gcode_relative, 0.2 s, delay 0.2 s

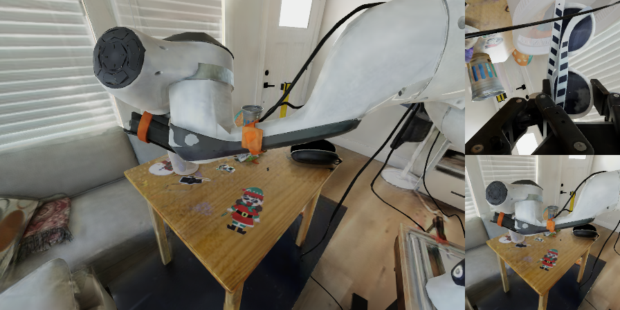R 801 145 194, 50 -72 -48, 87 38 33, 46. Camera 384 514 376, 48 -70 -52, -82 -57 1

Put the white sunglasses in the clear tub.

G91 G1 X0.2 Y0.4 Z-5.4 A0.0 B0.0 C0.0 S60.2
